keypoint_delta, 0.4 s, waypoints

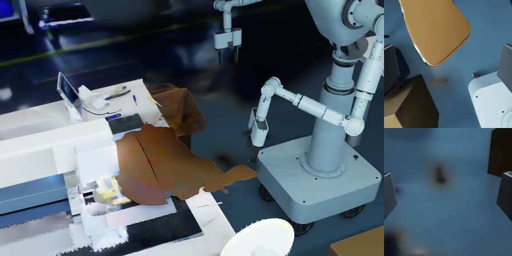R 205 1277 2396, 6 99 -13, -92 1 -39, 88. L 250 1274 1578, -14 99 -1, -5 0 100, 88. Base. Head 0 46. Camera 1367, 0 59 81, 100 0 0

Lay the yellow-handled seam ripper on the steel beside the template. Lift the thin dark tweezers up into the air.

R500500500496500498505501502 L500500500500500495500500504 B519497508
